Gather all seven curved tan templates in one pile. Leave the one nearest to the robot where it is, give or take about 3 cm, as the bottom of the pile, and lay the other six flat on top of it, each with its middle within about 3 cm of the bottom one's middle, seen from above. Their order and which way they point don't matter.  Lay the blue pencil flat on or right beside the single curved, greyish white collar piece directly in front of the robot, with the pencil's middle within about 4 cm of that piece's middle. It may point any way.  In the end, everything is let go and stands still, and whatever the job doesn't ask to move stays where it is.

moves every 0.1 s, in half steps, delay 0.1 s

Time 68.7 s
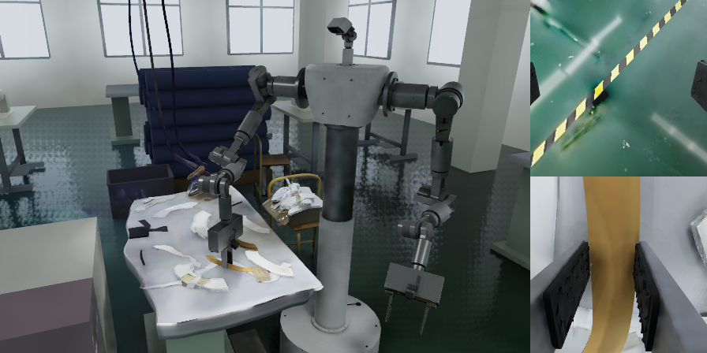C520 R464712577500600500451500413026e470636655 L606717496464570439414499550094e680660609 E450550

hold
hold
R501492527500504500490
R502482555500506500490
R507482595500510500490
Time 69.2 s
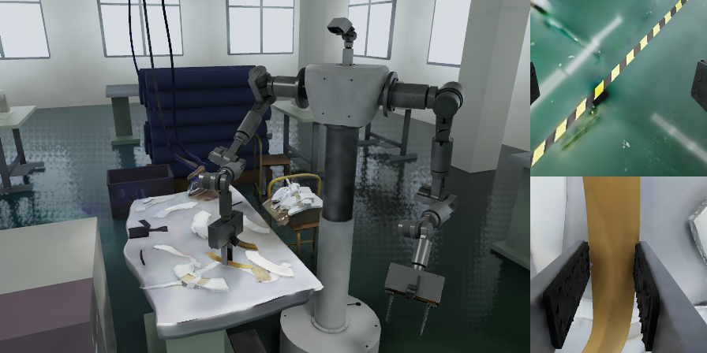C520 R464709580500600499450499414026e469638659 L606717496464570439413499550094e680660609 E450550

R508482623502512500490
R508492638502514498490
R508498636500514500490
R510506636502514500490
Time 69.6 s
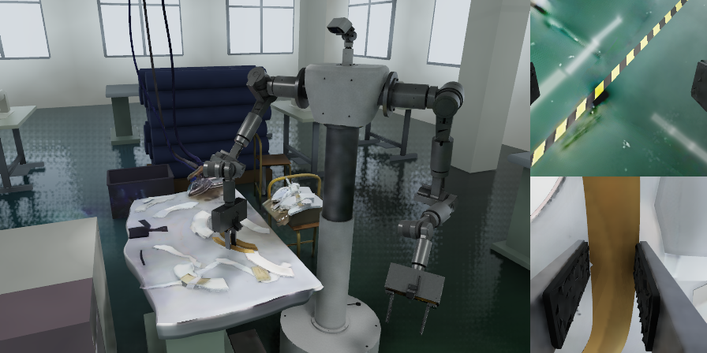C520 R466706605500600499442499419026e468649679 L607716496464570439413499550094e680660609 E450550

R510508636502514498490
R508524611500510498490
R506542589500508500490
R503542553
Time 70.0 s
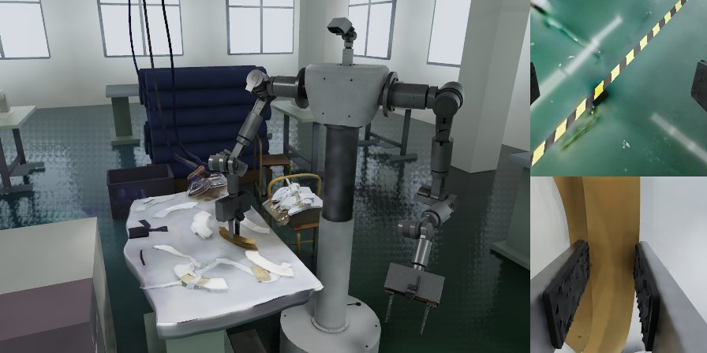C520 R468710630500600500435500424026e469656701 L606716496464570439414499550094e680660609 E450550

R501538527
R501524508
R499516504
R500506500
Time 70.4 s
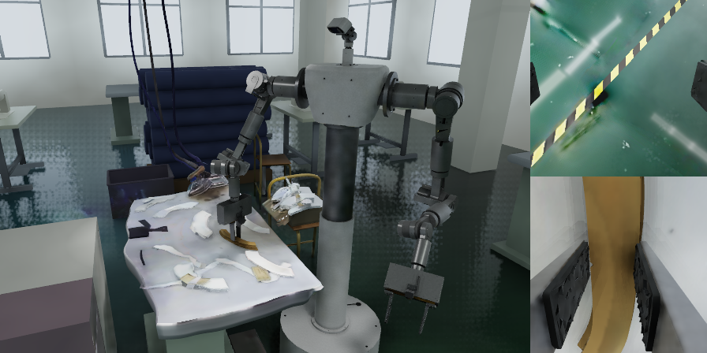C520 R468716635500600499433500425026e471657710 L606716496464570439414499550094e680660609 E450550

hold
hold
hold
R500500500502500500515
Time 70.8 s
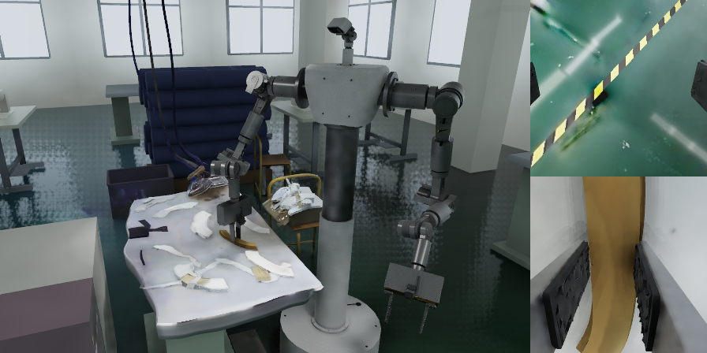C520 R468717635500600499433500425026e471657710 L606716496464570439414499550094e680660609 E450550

R500500500500500500515
R500500500500500500510
hold
hold
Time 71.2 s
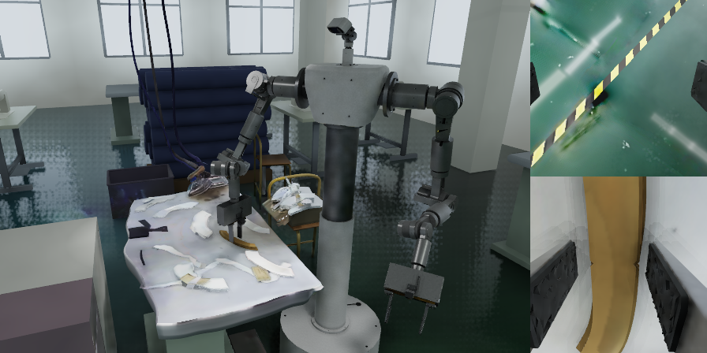C520 R468717635500600500433500425041e471657710 L606716496464570439414499550094e680660609 E450550

hold
R500484502
R499470506
R498458522500512500500
R495452540500522500500
R494464568500534500500
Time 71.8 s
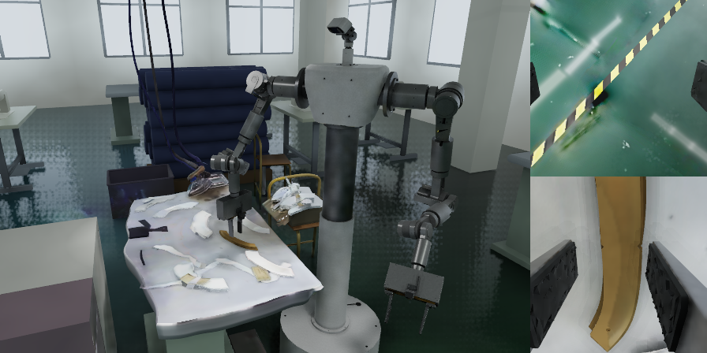C520 R468710638500600500429500429041e471657712 L606716496464570439414499550094e680660609 E450550

R492476592500544500500
R490490602502546500500
R489498604502546500500
R491502604500546500500
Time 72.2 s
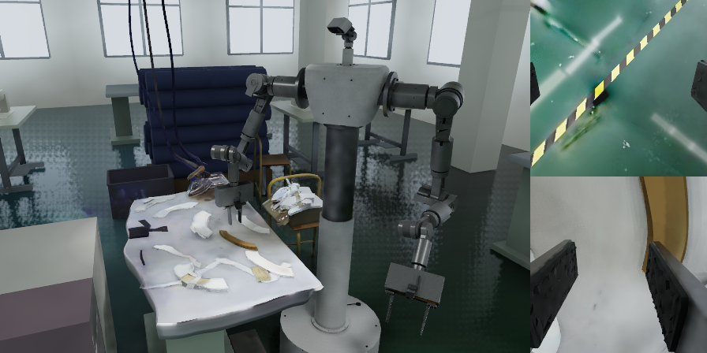C520 R466705656500600500411500455041e475657726 L606716496464570439413499550094e680660609 E450550

R491502606500546500500
R491500606502548498500
R491500604502548498500
R492500602500546500500
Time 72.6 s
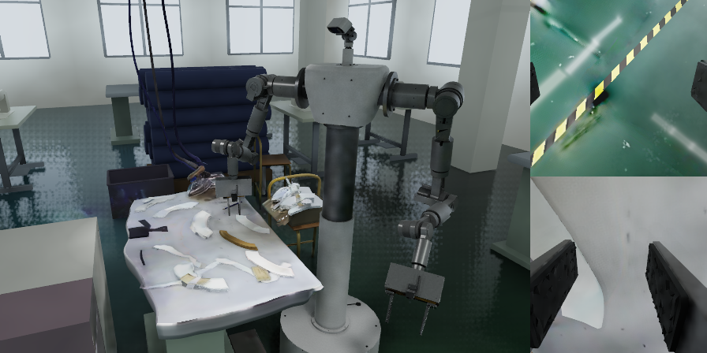C520 R464705678500600500401500489041e483654746 L606716496464570439413499550094e680660609 E450550

R493500604500546500500e540458603
R493500606502548500500e543452599
R489500604502546500500
R491500604500546500500
